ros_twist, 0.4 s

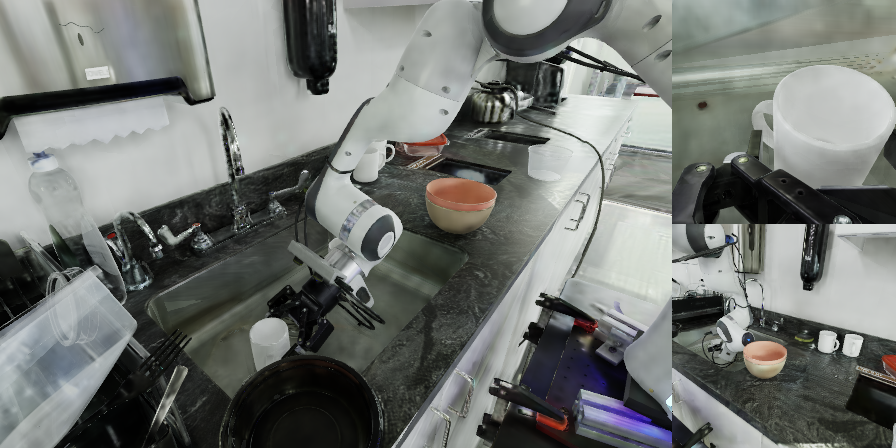R 559 306 47, 17 87 -45, 98 -20 0, 86. Camera 152 579 570, 57 -66 -49, -76 -64 -3

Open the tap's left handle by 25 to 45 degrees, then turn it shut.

twist: {linear: {x: -0.011, y: -0.075, z: 0.099}, angular: {x: -0.36, y: -0.02, z: 0.08}}
gripper: {position: 0.087}
